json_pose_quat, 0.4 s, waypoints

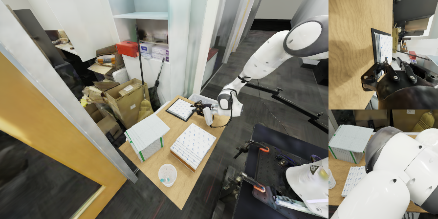R 613 -257 95, 90 -2 -44, 44 -6 90, 40. Camera 389 406 753, 44 -56 -70, -81 -58 -5
{"arm": {"position": [0.613, -0.257, 0.095], "rotation": [0.369, 0.623, 0.576, 0.381], "gripper": 0.040}}

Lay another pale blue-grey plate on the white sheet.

{"arm": {"position": [0.621, -0.208, 0.155], "rotation": [0.179, 0.679, 0.521, 0.485]}}
